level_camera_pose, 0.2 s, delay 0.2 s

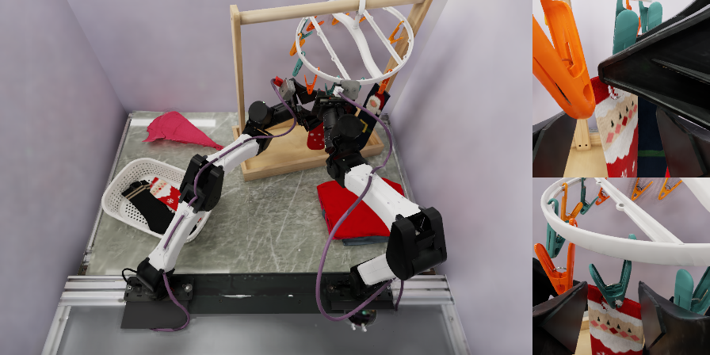R 192 571 640, 0 -25 97, 100 -1 0, 52. L 189 626 648, 89 -44 13, 14 0 -99, 83. Camera 957, 2 85 52, 100 -2 0
R548643410500475597600499500052 L547657412589456513514500401083

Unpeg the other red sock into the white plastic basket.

R548641411499473596600499501052 L550658411590458513515499401000
